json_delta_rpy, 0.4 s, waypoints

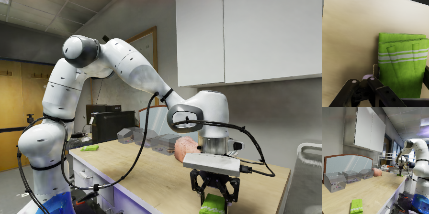R 304 -498 30, -1 -1 -100, -23 97 -1, 64. Camera -133 -703 352, 72 69 -4, 69 -72 -3

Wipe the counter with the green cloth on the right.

{"arm": {"position": {"x": 4.2, "y": -6.0, "z": -11.5}, "rotation": {"roll": 0.8, "pitch": -0.6, "yaw": 1.3}, "grip": 0.61}}
